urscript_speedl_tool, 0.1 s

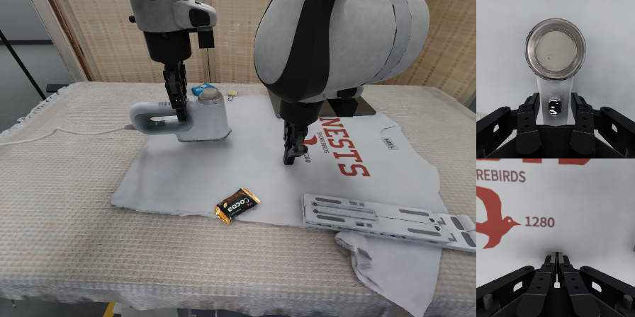R 112 319 351, 0 100 1, -2 1 -100, 1. L -124 231 413, 0 100 0, 16 0 -99, 40. Camera 340, -1 68 74, 100 1 0

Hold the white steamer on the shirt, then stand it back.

speedl(in_tool([0.000, 0.000, 0.000, 0.00, 0.00, 0.00]), a=5) # right
rq_move(255) # right
speedl(in_tool([0.012, -0.001, 0.055, 0.00, 0.00, 0.00]), a=5) # left
rq_move(255) # left
